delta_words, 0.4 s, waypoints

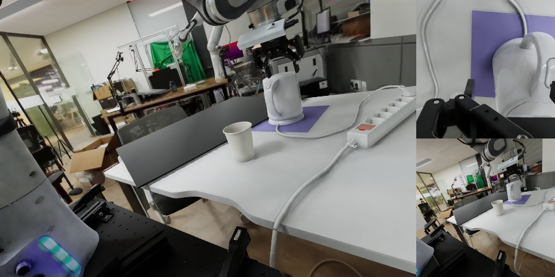R 225 113 698, 19 96 20, -77 2 64, 88. Camera 307, -10 34 93, 96 29 0

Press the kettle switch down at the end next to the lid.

R left 25 up 53 near 18 cw 1 tipleft 2 open 1
